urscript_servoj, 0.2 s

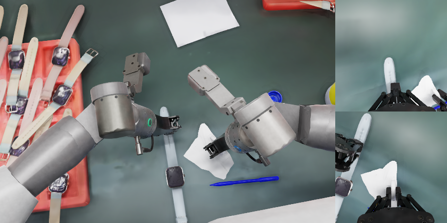R joints 42 37 -81 -108 118 41 -67, 295 -55 31, 13 14 -98, 45 -89 -6, 9. L joints -34 34 65 -95 -126 35 57, 342 37 13, 7 -37 -93, -1 -93 37, 0. Camera 124 75 894, 28 -5 -96, -16 -99 0
servoj([0.7393, 0.6393, -1.4206, -1.8935, 2.0562, 0.7236, -1.1757]) # right
rq_move(224) # right
servoj([-0.5960, 0.5926, 1.1282, -1.6536, -2.1965, 0.6059, 0.9893]) # left
rq_move(255) # left

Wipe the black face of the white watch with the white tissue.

servoj([0.7672, 0.6449, -1.4035, -1.9281, 2.1057, 0.7276, -1.2210]) # right
rq_move(255) # right
servoj([-0.5923, 0.5906, 1.1304, -1.6474, -2.1904, 0.6061, 0.9823]) # left
